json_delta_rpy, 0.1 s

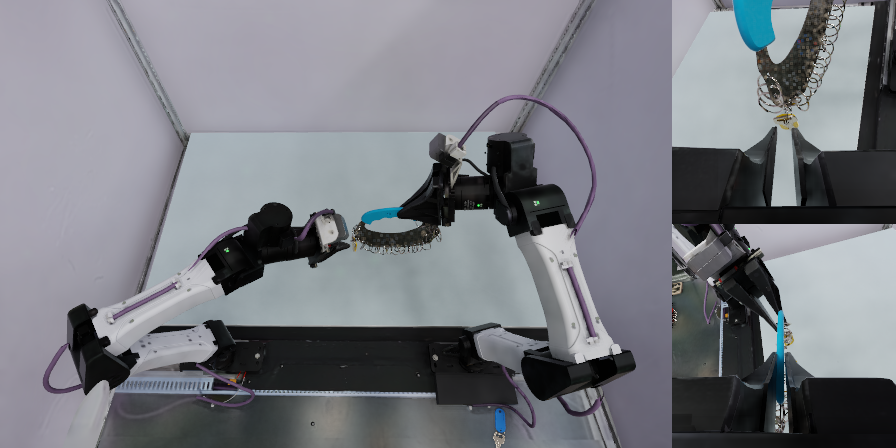R 194 -106 392, 12 96 -25, 98 -16 -15, 7. L 187 5 282, 34 -89 -30, -93 -28 -23, 13. Camera -184 8 967, 52 2 -86, 1 -100 -1

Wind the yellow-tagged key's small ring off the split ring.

{"right": {"grip": 0.00}, "left": {"position": {"x": -0.3, "y": -1.4, "z": -0.1}, "rotation": {"roll": 0.4, "pitch": -0.5, "yaw": -0.1}, "grip": 0.16}}
